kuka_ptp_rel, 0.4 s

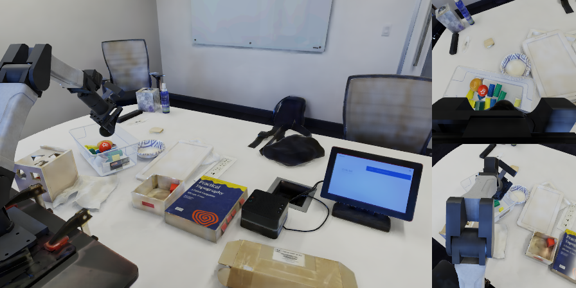R joints 28 140 110 -23 12 35, 517 265 175, 61 9 -79, -11 -97 -21, 46. Camera -145 -630 615, 77 45 -44, 50 -86 0

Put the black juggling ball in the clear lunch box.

PTP_REL {A1 4.06, A2 12.48, A3 18.32, A4 -5.68, A5 1.91, A6 -0.77}
GRIP(35.2)
